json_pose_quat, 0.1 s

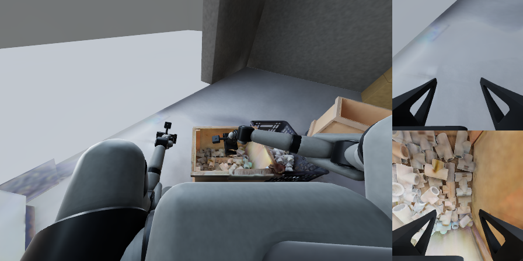R 464 -129 162, 14 9 -99, 99 -5 14, 89. L 593 273 125, 75 11 -65, -3 -98 -20, 89. Base. Camera 63 60 745, 69 0 -72, 0 -100 0
{"right": {"position": [0.464, -0.129, 0.162], "rotation": [0.016, 0.719, 0.690, 0.083], "gripper": 0.089}, "left": {"position": [0.593, 0.273, 0.125], "rotation": [0.088, -0.907, 0.055, -0.408], "gripper": 0.089}, "base": [0.000, 0.000, 0.000]}

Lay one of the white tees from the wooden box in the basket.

{"right": {"position": [0.463, -0.129, 0.159], "rotation": [0.015, 0.720, 0.689, 0.083]}, "left": {"position": [0.592, 0.273, 0.123]}}
